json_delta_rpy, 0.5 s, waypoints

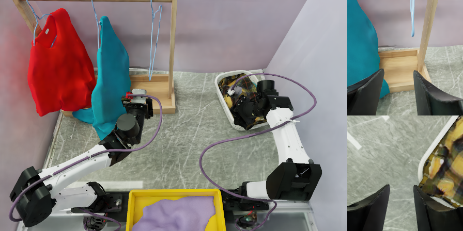R 302 -281 198, 42 38 -82, 76 -65 9, 40. L 326 116 313, 99 -10 7, -10 -99 -2, 46. Camera -173 29 974, 53 -4 -85, -2 -100 4

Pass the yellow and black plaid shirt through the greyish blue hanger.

{"right": {"position": {"x": 22.0, "y": -69.4, "z": -12.9}, "rotation": {"roll": -17.4, "pitch": 3.6, "yaw": 22.3}}, "left": {"position": {"x": 3.5, "y": -0.2, "z": 22.7}, "rotation": {"roll": -0.3, "pitch": -3.9, "yaw": -0.3}, "grip": 0.53}}
